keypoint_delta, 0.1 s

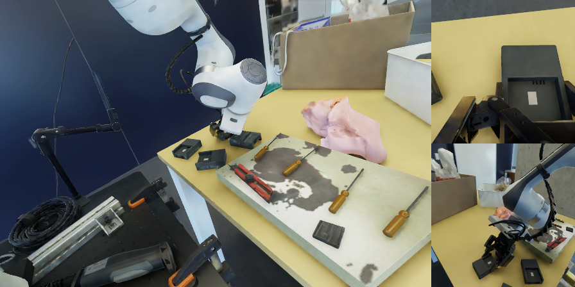R -47 358 712, -34 70 62, 88 -1 48, 66. Camera 377, -11 49 86, 97 22 0

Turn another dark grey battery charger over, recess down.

R500496499533500517463501480
